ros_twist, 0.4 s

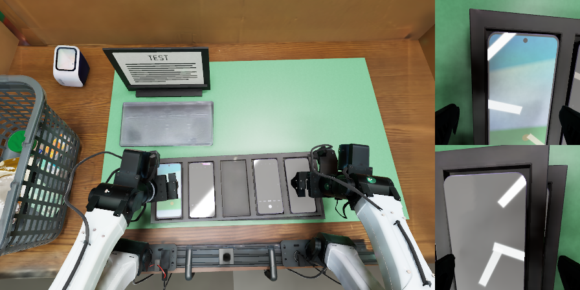R 195 -246 61, 25 17 -95, 1 -99 -17, 94. L 194 195 78, 27 -14 -95, 3 -99 15, 94. Camera 66 32 791, 33 -1 -94, -3 -100 0

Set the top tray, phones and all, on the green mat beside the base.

right_twist: {linear: {x: 0.000, y: 0.000, z: 0.001}, angular: {x: 0.00, y: 0.00, z: 0.00}}
right_gripper: {position: 0.095}
left_twist: {linear: {x: 0.001, y: 0.000, z: -0.025}, angular: {x: 0.00, y: 0.00, z: 0.00}}
left_gripper: {position: 0.095}
